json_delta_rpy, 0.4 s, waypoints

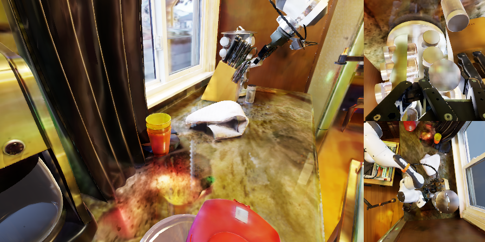R 584 -354 207, 56 6 -83, -4 100 5, 45. Camera 207 594 376, 61 -63 -48, -72 -69 -1

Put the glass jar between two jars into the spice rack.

{"arm": {"position": {"x": 5.5, "y": -0.3, "z": -13.0}, "rotation": {"roll": 0.5, "pitch": -8.6, "yaw": 0.0}, "grip": 0.05}}
